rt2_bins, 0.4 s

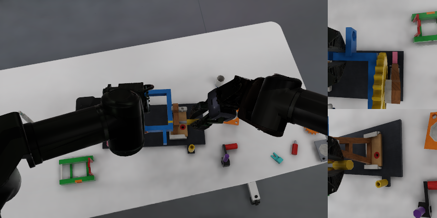R 462 -169 152, 6 50 -87, -99 14 1, 16. L 467 -1 153, 0 -1 -100, 99 -13 0, 14. Camera 149 -28 1099, 36 -7 -93, -18 -98 0

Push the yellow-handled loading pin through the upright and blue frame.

0 129 135 128 128 128 128 255 128 128 128 128 128 128 255
